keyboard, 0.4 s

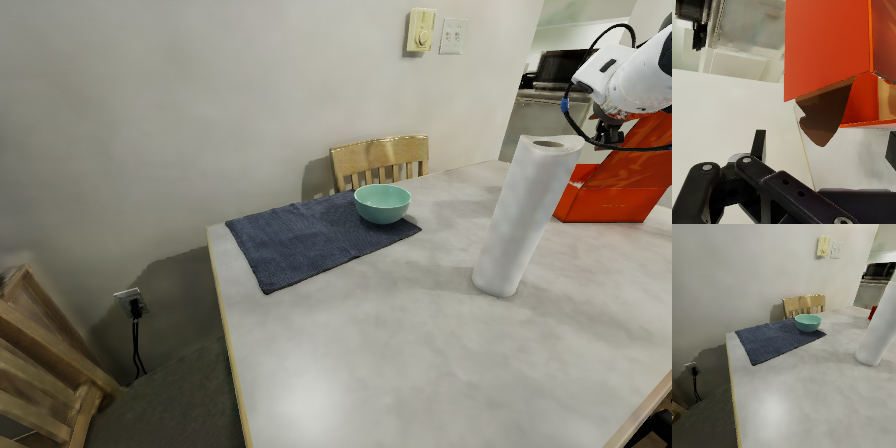R 570 108 619, 49 36 79, 0 91 -41, 88. Camera 373, -1 51 86, 100 2 0

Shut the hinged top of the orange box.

> x40
